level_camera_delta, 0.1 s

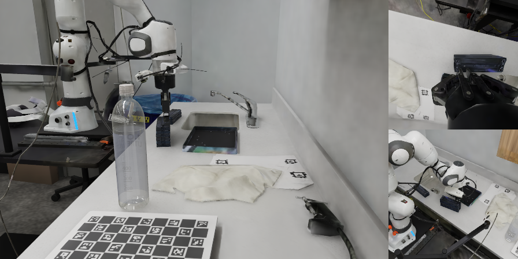R -107 282 1129, 0 100 1, -8 -1 100, 18. Camera 387, 0 28 96, 100 1 0

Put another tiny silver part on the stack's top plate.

R543499490500500500499
